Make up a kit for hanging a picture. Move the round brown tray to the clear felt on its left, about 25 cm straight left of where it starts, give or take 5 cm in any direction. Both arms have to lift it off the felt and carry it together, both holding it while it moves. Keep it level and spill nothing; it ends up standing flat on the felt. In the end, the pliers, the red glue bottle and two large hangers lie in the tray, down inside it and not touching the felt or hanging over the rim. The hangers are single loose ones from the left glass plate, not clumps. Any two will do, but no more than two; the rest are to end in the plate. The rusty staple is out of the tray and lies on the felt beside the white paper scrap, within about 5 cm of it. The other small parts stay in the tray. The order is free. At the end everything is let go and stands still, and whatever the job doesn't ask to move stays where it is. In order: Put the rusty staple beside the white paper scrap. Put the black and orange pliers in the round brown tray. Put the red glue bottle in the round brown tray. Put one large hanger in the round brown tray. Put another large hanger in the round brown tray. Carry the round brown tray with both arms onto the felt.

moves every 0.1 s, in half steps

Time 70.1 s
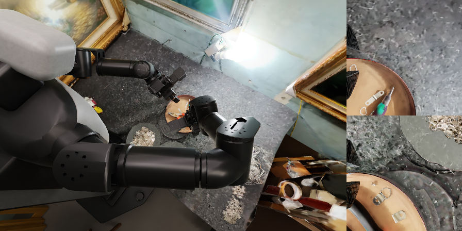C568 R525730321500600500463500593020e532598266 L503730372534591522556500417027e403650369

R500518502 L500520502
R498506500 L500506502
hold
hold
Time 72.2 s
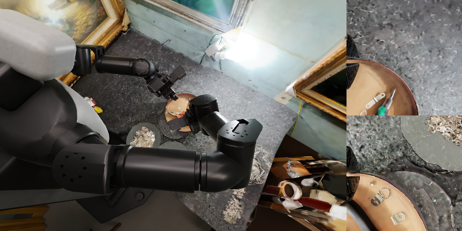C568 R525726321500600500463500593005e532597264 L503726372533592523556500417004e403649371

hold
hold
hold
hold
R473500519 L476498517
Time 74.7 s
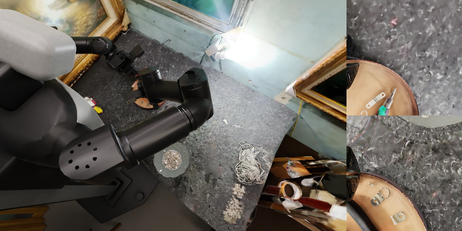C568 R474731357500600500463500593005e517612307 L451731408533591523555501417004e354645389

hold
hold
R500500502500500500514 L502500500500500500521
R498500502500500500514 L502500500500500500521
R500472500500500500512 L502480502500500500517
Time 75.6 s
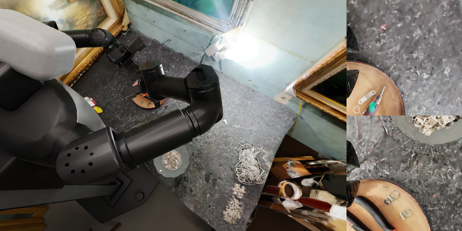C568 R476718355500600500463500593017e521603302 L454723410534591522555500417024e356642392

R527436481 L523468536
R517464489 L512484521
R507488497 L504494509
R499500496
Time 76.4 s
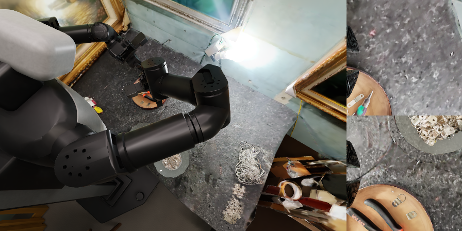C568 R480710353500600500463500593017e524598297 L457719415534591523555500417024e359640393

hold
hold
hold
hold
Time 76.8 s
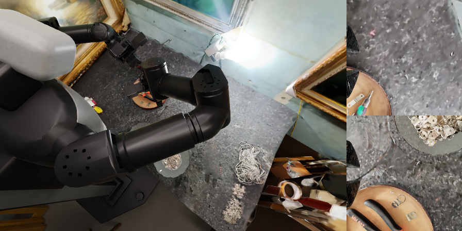C568 R480710353500600500463500593017e524598297 L457719415534591523556500417024e359640393

hold
hold
hold
hold
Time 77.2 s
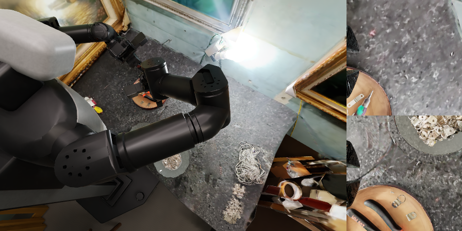C568 R480710353500600500463500593017e524598297 L457719415534591523556500417024e359640393

done
